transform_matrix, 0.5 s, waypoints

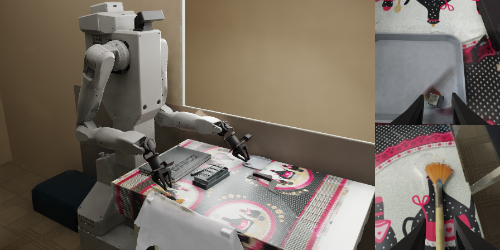R 449 -282 46, 65 -12 -75, -18 -98 0, 31. L 612 216 33, 73 -1 -69, 0 -100 1, 31. Camera 1354 -1455 888, -53 78 -34, 83 56 0
right matrix: 0.742 -0.184 0.645 0.449 -0.139 -0.983 -0.120 -0.282 0.656 -0.001 -0.755 0.046; gripper: 0.031
left matrix: 0.686 0.002 0.728 0.612 0.011 -1.000 -0.007 0.216 0.728 0.013 -0.686 0.033; gripper: 0.031

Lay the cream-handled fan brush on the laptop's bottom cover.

right matrix: 0.736 -0.181 0.653 0.449 -0.133 -0.984 -0.122 -0.282 0.664 0.003 -0.748 0.046; gripper: 0.032
left matrix: 0.685 0.007 0.729 0.612 0.013 -1.000 -0.002 0.217 0.729 0.011 -0.685 0.054
